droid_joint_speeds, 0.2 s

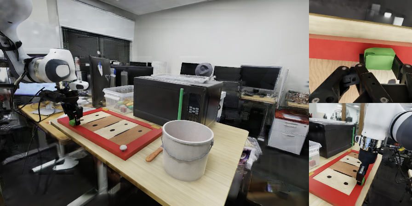R joints -10 6 28 -148 -10 160 25, 442 152 37, 10 0 -100, -6 100 0, 45. Camera 74 -554 354, 81 52 -27, 55 -83 5

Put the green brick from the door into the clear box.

[-0.07, -0.16, 0.11, 0.00, 0.20, -0.13, -0.16, 0.94]
